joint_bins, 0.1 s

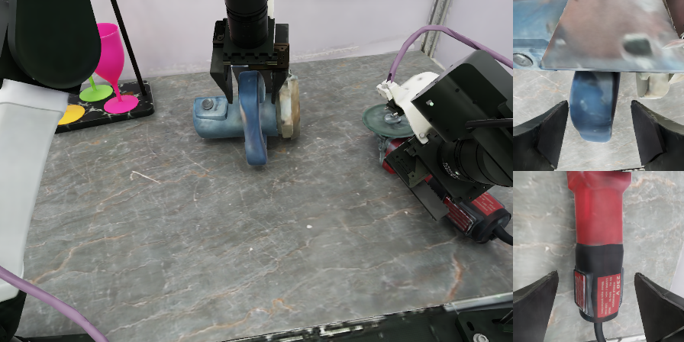R joints 44 48 23 -32 38 2, 197 -257 88, 73 -13 -67, 30 -82 49, 80. L joints -40 129 124 -69 -12 -31, 379 13 139, 35 -3 -94, -12 -99 -1, 68. Camera -144 24 441, 73 -2 -68, -6 -100 -4

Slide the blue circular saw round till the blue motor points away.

128 128 128 128 128 128 234 128 127 124 131 128 127 200
